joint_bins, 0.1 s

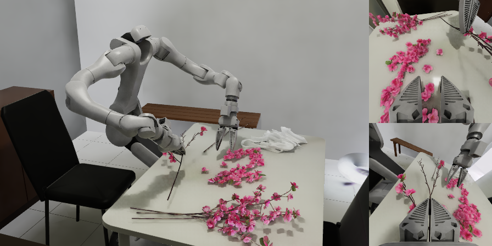R joints -117 -70 28 -102 22 29 63, 333 -251 100, 18 74 -64, 93 8 35, 4. L joints 22 33 59 -102 -4 46 -64, 489 -72 70, 2 -55 -84, -99 8 -8, 65. Camera 874 -1733 823, -32 88 -34, 94 34 0

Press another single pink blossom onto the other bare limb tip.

128 128 128 128 128 128 128 0 120 113 135 143 131 139 128 139
